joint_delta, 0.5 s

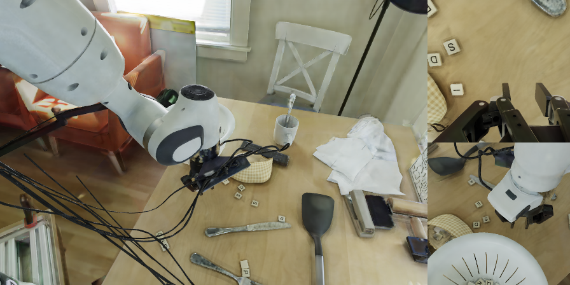R joints -7 20 12 -133 -8 154 -80, 526 58 71, 3 3 -100, -100 -4 -3, 35. Camera 322 -340 686, 37 62 -69, 86 -51 -1

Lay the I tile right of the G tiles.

R491681519739513418453499
